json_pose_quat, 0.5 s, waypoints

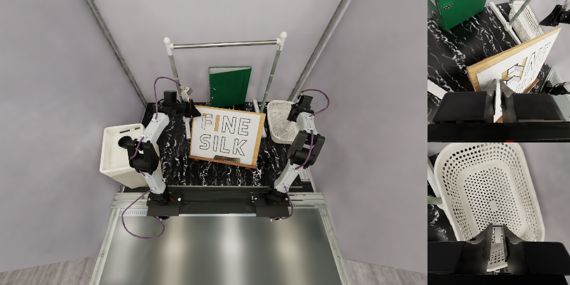R 480 -491 152, 65 -26 -71, -36 -93 1, 16. L 444 106 253, 48 -77 -43, -59 -64 48, 4. Camera -175 0 959, 51 2 -86, 0 -100 -2
{"right": {"position": [0.480, -0.491, 0.152], "rotation": [0.074, 0.910, -0.166, 0.372], "gripper": 0.016}, "left": {"position": [0.444, 0.106, 0.253], "rotation": [0.380, 0.824, -0.187, 0.378], "gripper": 0.004}}

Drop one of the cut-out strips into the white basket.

{"right": {"position": [0.484, -0.488, 0.135], "rotation": [0.064, 0.914, -0.156, 0.369], "gripper": 0.014}, "left": {"position": [0.443, 0.112, 0.251], "rotation": [0.364, 0.831, -0.181, 0.380]}}
